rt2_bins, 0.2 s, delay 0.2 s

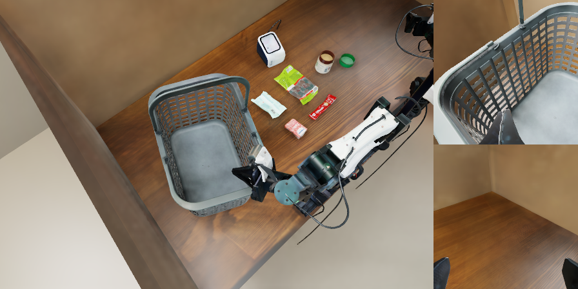R 209 -432 243, 74 -65 -18, -66 -75 0, 95. L 163 573 338, 86 39 -34, 35 -92 -19, 0. Camera -71 844 1190, 35 -30 -89, -65 -76 0

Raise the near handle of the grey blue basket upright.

0 128 128 128 128 128 128 14 106 137 98 135 121 130 255
